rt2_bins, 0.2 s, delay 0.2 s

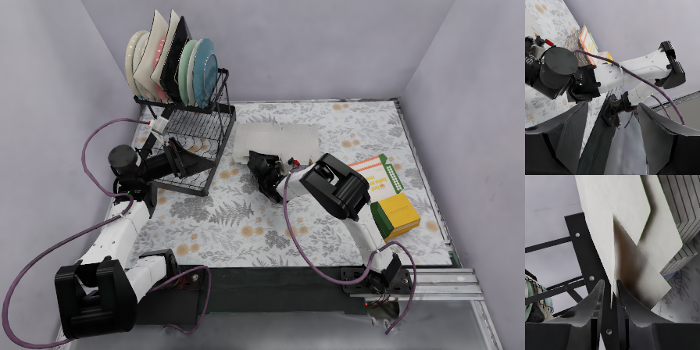R 432 71 47, 93 10 -36, -36 2 -93, 11. L 241 165 280, 42 -91 3, -51 -20 84, 52. Camera -140 6 849, 52 3 -86, 2 -100 -2

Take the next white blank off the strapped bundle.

0 128 128 128 128 128 128 249 128 128 128 128 128 128 113
